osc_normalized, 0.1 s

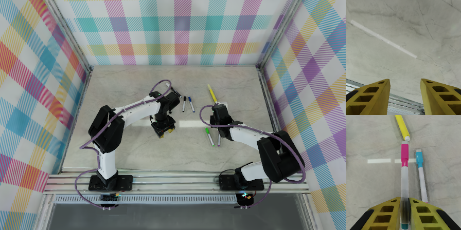R 322 -228 63, 68 -7 -73, -5 -100 4, 8. L 227 48 82, -16 -10 -98, 56 -83 -1, 36. Camera -169 1 952, 50 1 -87, 0 -100 -1

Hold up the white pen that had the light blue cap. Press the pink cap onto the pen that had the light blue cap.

[0.015, -0.012, -0.050, 0.000, 0.000, 0.000, 1.00, 0.000, 0.000, 0.000, 0.000, 0.000, 0.000, 0.19]
